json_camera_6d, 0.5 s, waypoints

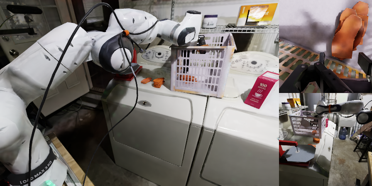R 292 -148 885, 11 66 74, -16 75 -64, 62. Camera 449, -4 -85 -52
{"arm": {"position": [0.292, -0.148, 0.885], "rotation": [0.980, 0.048, -0.194, -0.163, 0.748, -0.644], "gripper": 0.062}}

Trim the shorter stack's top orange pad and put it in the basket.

{"arm": {"position": [0.286, -0.269, 0.826], "rotation": [0.914, 0.092, -0.395, -0.307, 0.793, -0.526], "gripper": 0.063}}
